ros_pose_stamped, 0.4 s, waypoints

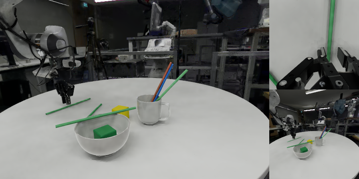R 590 184 32, -1 -1 -100, 19 98 -1, 30. Camera 57 -455 300, 86 43 -28, 44 -90 -4
pose: {position: {x: 0.5899, y: 0.1839, z: 0.0316}, orientation: {x: -0.097, y: -0.995, z: 0.003, w: 0.004}}
gripper: {position: 0.0296}

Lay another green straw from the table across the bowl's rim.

pose: {position: {x: 0.5883, y: 0.1839, z: 0.0172}, orientation: {x: -0.097, y: -0.995, z: 0.003, w: 0.004}}
gripper: {position: 0.0297}
